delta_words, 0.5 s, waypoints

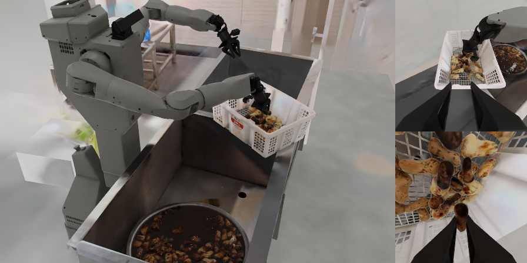R 358 1050 1717, 44 89 15, 53 -39 76, 17. L 208 836 1947, 48 61 -63, -80 1 -60, 39. Camera 1149, 0 56 83, 100 0 0

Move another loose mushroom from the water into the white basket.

R right 2 down 30 away 6 tipnear 1 close 2 L right 0 open 1
